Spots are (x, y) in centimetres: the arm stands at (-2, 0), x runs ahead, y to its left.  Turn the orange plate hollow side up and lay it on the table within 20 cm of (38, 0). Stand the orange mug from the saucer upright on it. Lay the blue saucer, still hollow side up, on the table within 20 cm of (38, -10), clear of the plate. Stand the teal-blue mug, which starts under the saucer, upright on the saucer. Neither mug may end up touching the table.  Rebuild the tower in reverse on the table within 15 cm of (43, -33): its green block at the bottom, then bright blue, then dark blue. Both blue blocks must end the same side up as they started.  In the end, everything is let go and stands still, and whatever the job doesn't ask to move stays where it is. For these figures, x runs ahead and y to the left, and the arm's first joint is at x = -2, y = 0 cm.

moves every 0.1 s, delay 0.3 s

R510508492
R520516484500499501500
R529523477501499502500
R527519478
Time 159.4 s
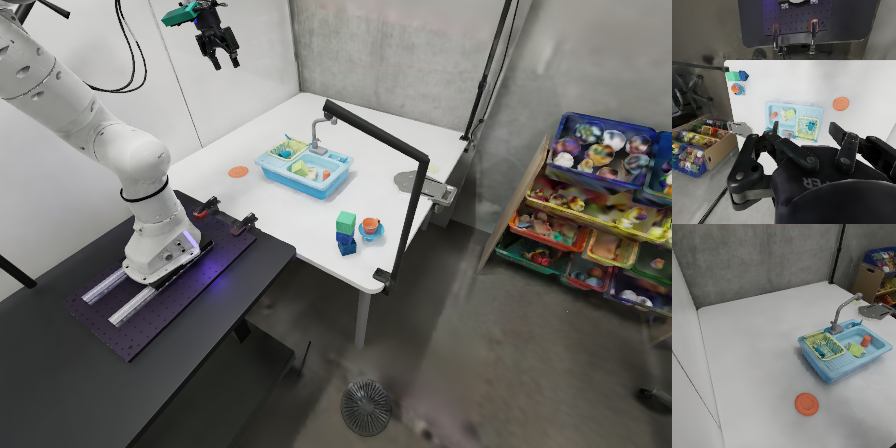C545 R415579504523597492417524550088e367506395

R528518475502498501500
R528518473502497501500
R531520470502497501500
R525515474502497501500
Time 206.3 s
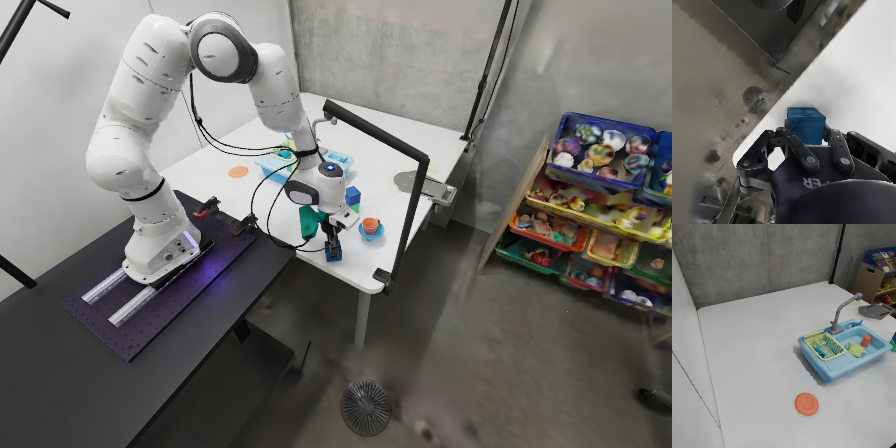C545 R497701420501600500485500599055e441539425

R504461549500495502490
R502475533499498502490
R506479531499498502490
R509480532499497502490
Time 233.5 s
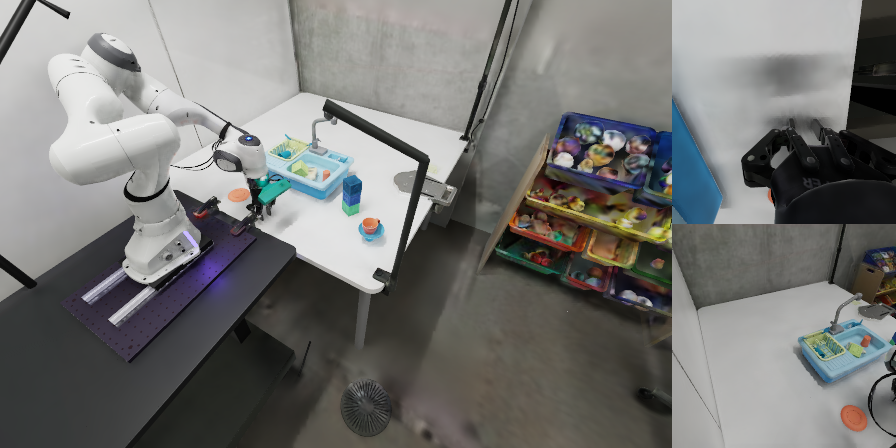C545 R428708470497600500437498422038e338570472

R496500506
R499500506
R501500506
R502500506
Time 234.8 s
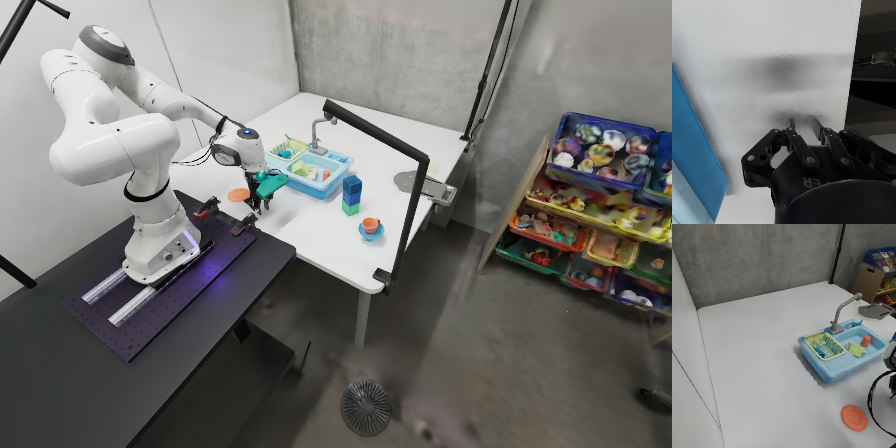C545 R425703476495600501437498422038e336564469

R475494527498501496500
R481495524499500497500
R478496527499500497500
R477497529499500497500
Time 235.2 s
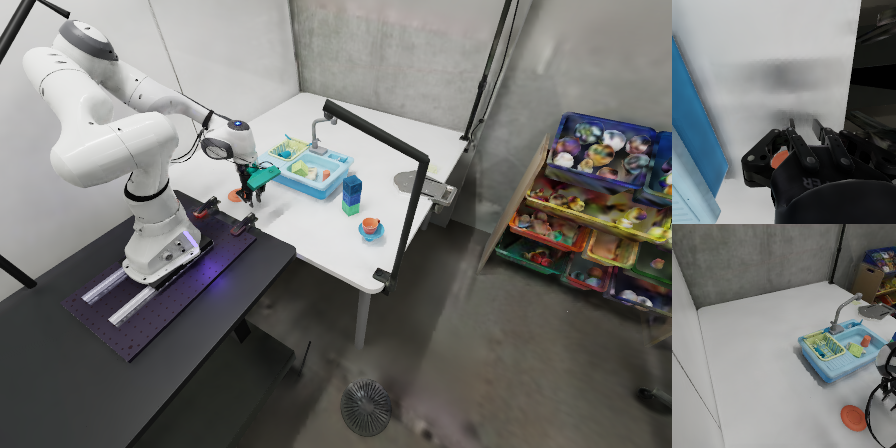C545 R416700483496600501437498422038e329561463

R473498533499501497500
R479499527499500497500
R477499528499500496500
R476499529499500496500
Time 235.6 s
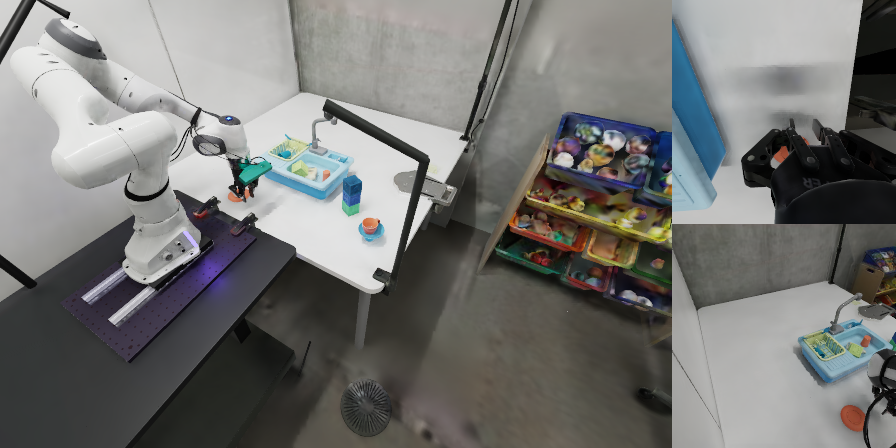C545 R408699490496600501437498422038e325559459

R472499533499500496500
R478500528499500497500
R477500529499500497500
R476500530499500497500
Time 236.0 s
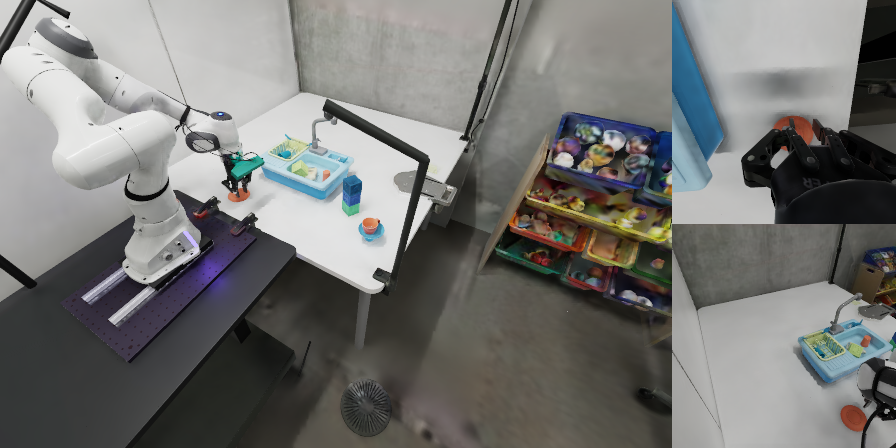C545 R399699498497600501437499422038e322558455

R473500534499500496500
R479500528499500496500
R480504526500500496500
R483507523500500496500
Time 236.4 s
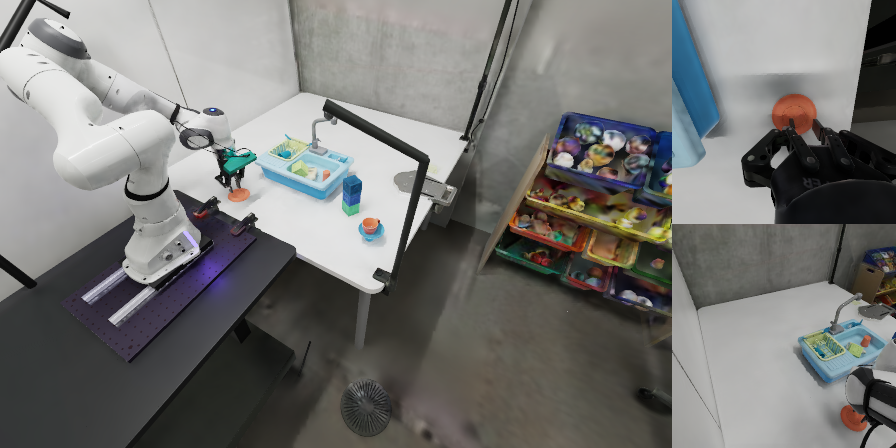C545 R390699505496600501438498422038e320558453

R485509522499501496500
R488509521499500496500
R492509519499500495500
R496510516499500495500
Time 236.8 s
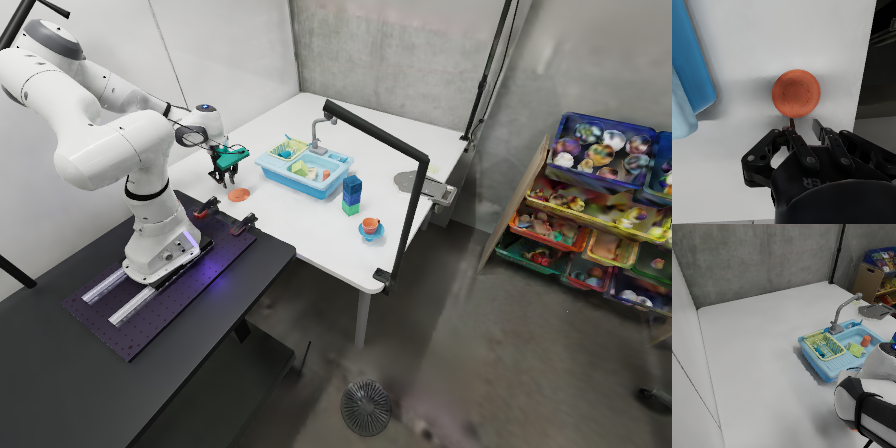C545 R382699512496600501438499422038e318558451

R501509511499500495500
R505512508499500494500
R508514506499500494500
R509516505499500494500
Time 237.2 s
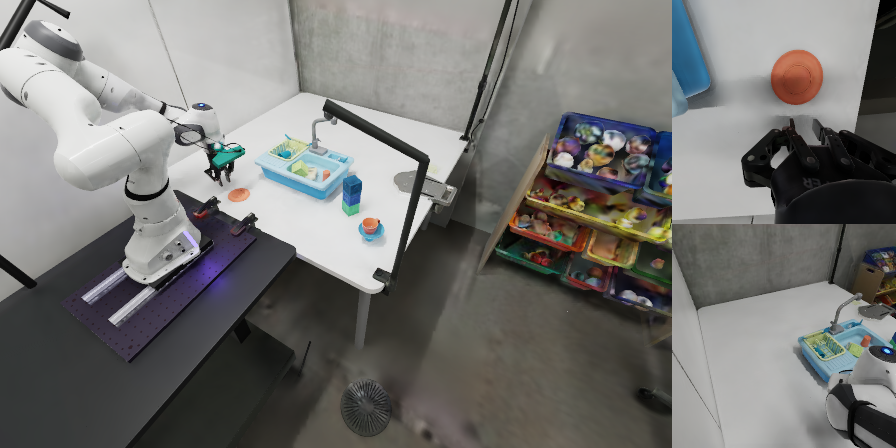C545 R376699516495600502437498422038e318559451

R509518505499500495500
R509519506499500495500
R509516507499500496500
R509514508500500496500
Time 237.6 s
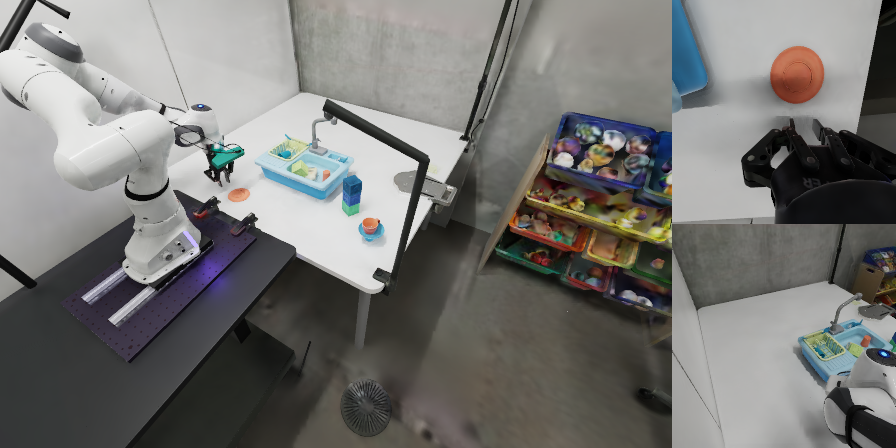C545 R376701517496600501438498422038e317560451

R509511508500501496500
R508510508500501497500
R508509508500501497500
R508509507500501497500
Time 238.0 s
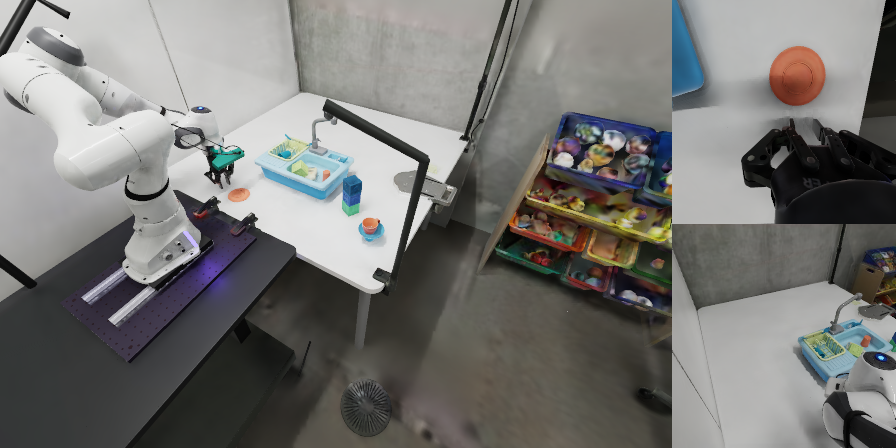C545 R376703516497600500438498421038e317562451

R508509506
R506507504
R503504502
hold
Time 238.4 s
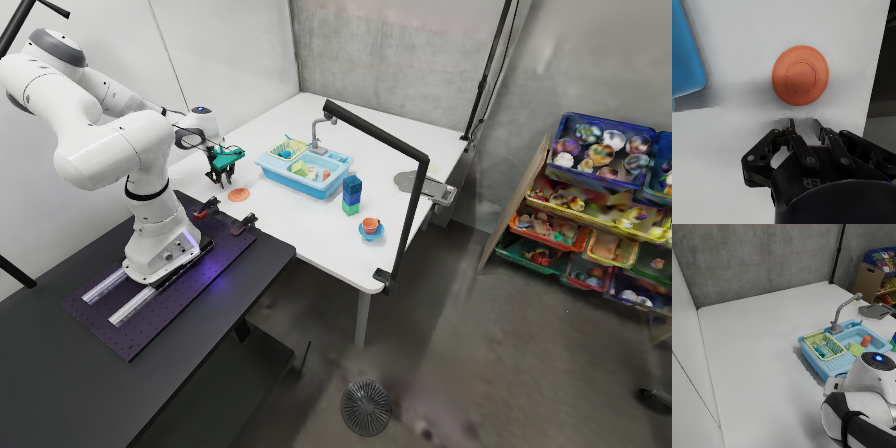C545 R377704517499600500438499422038e317563452

hold
R499498499
R499497498
R499497498
